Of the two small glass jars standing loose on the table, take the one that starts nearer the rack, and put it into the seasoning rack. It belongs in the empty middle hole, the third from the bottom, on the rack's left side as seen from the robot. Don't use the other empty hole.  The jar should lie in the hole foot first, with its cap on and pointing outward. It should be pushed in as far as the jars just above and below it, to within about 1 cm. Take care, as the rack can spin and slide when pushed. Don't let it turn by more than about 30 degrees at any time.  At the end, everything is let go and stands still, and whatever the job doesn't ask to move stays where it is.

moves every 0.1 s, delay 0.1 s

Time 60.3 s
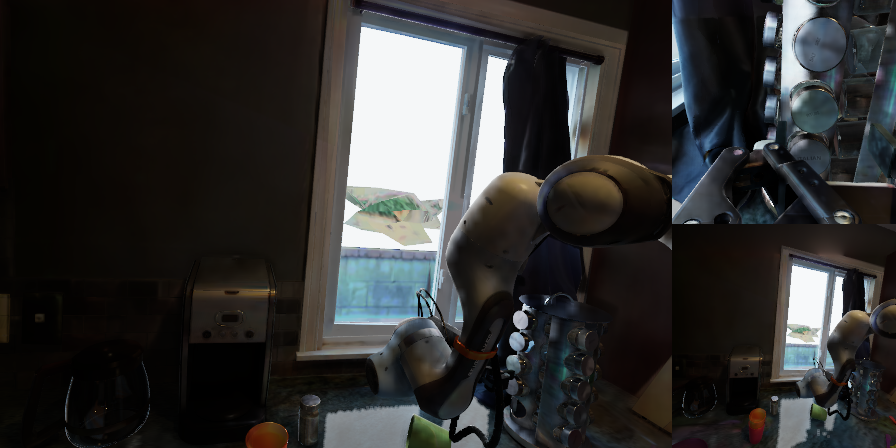C505 R608596444593506537537500407064e586496361

hold
hold
hold
hold
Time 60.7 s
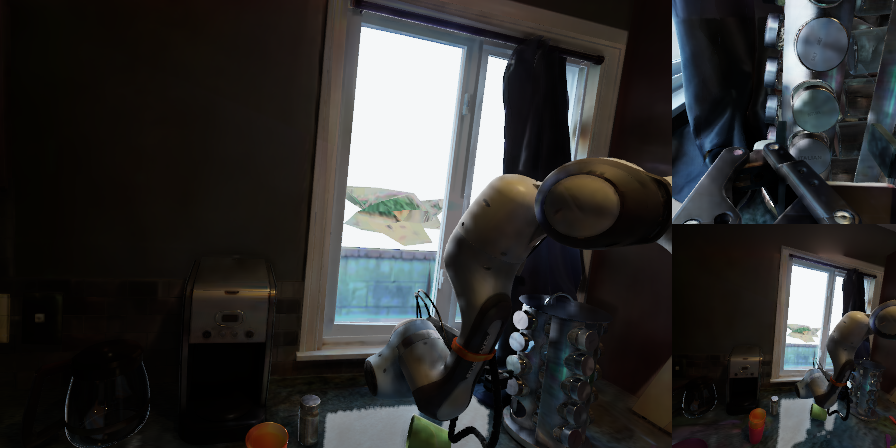C505 R608596445593505537537500407064e586496361

hold
hold
hold
hold
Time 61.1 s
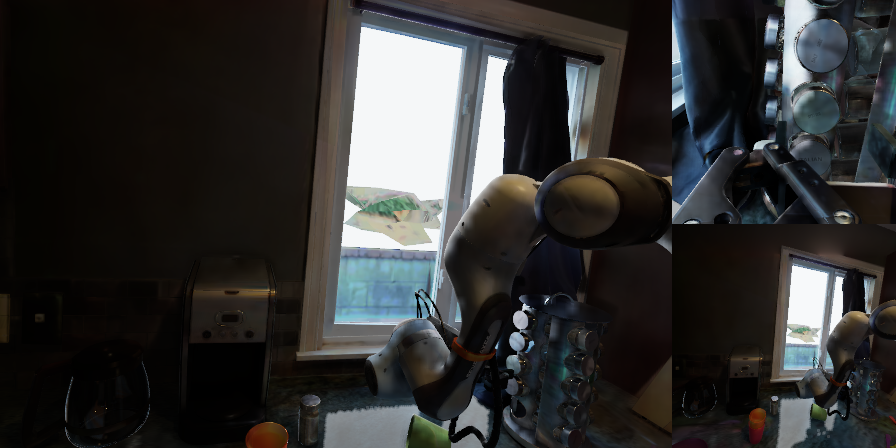C505 R608596445593505537537500407064e586496361

hold
hold
hold
hold
